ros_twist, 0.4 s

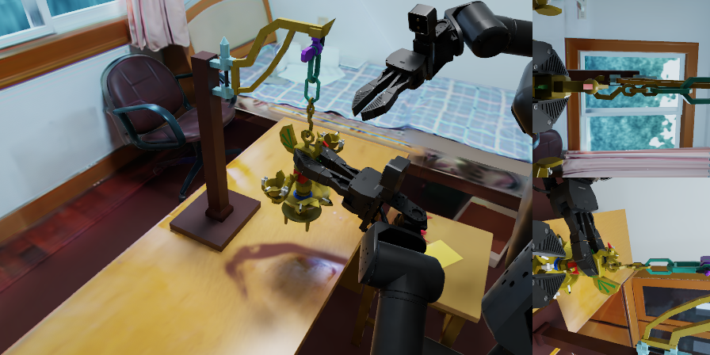R 389 -150 363, 31 85 -42, 94 -34 0, 21. L 448 -3 312, 98 -9 18, -9 -100 0, 24. Camera 149 592 760, 43 -66 -61, -84 -55 0

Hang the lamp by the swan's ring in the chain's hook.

right_twist: {linear: {x: 0.000, y: 0.000, z: 0.000}, angular: {x: 0.00, y: 0.00, z: 0.00}}
right_gripper: {position: 0.021}
left_twist: {linear: {x: 0.000, y: 0.002, z: -0.008}, angular: {x: 0.00, y: 0.00, z: 0.00}}
left_gripper: {position: 0.000}
